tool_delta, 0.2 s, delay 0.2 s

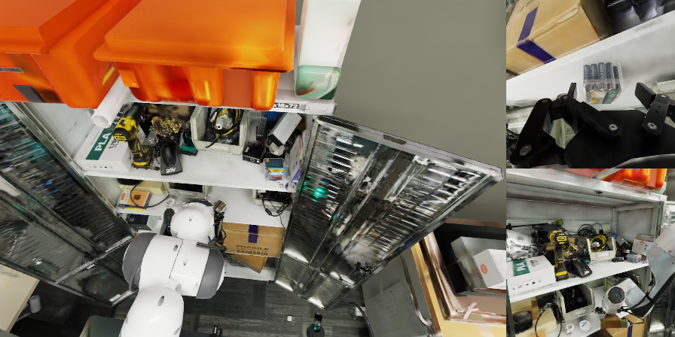R -176 1091 601, 37 77 52, -82 0 58, 88. Camera 1122, 0 79 62, 100 0 0

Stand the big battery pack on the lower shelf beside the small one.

R494472390503500504501
